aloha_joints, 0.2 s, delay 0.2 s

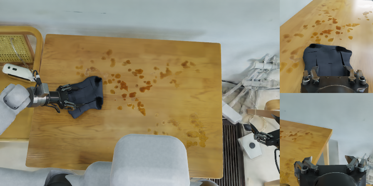R joints -132 53 109 123 51 -33 -52, 296 -442 181, 75 32 -58, 38 -92 -1, 88. L joints 121 6 -61 -105 -54 -1 42, 393 244 19, 24 -70 -67, -95 -32 -1, 64. Camera -22 -18 1414, 30 2 -95, 5 -100 0
[2.120, 0.103, -1.058, -1.830, -0.935, -0.020, 0.727, 0.73, -2.306, 0.924, 1.910, 2.142, 0.885, -0.577, -0.910, 1.00]

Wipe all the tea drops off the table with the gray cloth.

[2.234, 0.377, -1.097, -1.708, -1.057, -0.137, 0.720, 0.65, -2.306, 0.924, 1.910, 2.142, 0.885, -0.577, -0.910, 1.00]
